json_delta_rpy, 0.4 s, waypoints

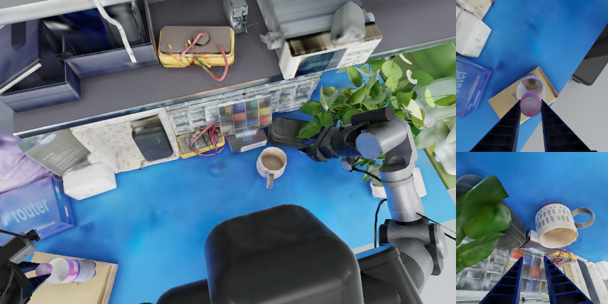R 394 -309 167, 36 30 -88, -64 77 1, 32. L 207 429 311, 18 -28 -94, -83 -56 1, 29. Camera 88 27 1021, 38 -10 -92, -26 -97 0

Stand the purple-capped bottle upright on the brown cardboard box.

{"right": {"position": {"x": 0.1, "y": 0.0, "z": -0.1}}, "left": {"position": {"x": -15.9, "y": 48.5, "z": 0.5}, "rotation": {"roll": 0.0, "pitch": -0.1, "yaw": 3.0}, "grip": 0.23}}
